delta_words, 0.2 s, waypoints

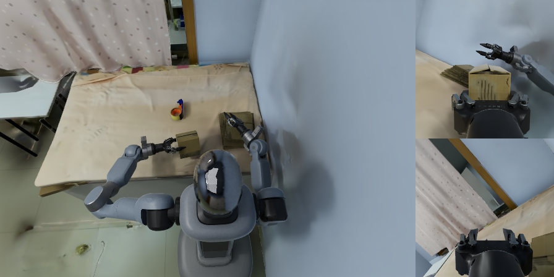R 106 1081 779, -54 7 84, 65 67 37, 58. L -164 1161 619, 96 12 26, 29 -36 -89, 79. Camera 1300, -1 87 49, 100 1 0

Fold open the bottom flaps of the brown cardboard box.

R tipaway 0 close 1 L right 11 up 16 away 24 tipnear 7 ccw 4 close 13
